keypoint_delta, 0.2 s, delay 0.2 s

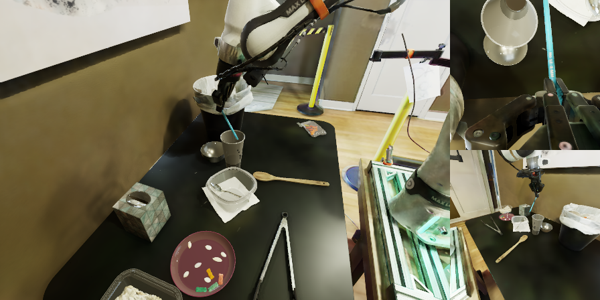R -28 328 669, -25 96 15, -43 3 -90, 7. Camera 650, -2 60 80, 100 4 0

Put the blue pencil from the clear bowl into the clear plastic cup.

R523505559469486513471484529
